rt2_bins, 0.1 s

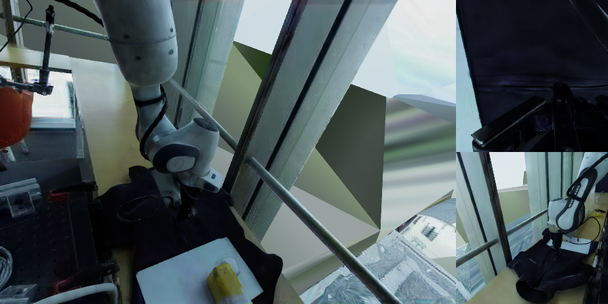R 585 33 54, 0 1 -100, -2 100 1, 5. Camera 297 -409 631, 58 66 -48, 82 -50 29

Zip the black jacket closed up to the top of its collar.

0 128 143 128 128 128 128 255
